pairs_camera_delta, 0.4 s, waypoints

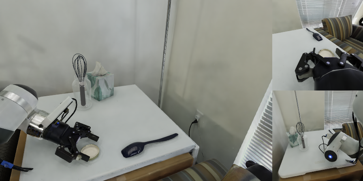R -145 203 593, 89 45 9, -13 44 -89, 88. Camera 477, 6 -89 -44

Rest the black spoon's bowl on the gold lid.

position x=+53 y=-50 z=-13 rotation rx=+6.4 ry=-8.1 rz=+11.2 grip=+1
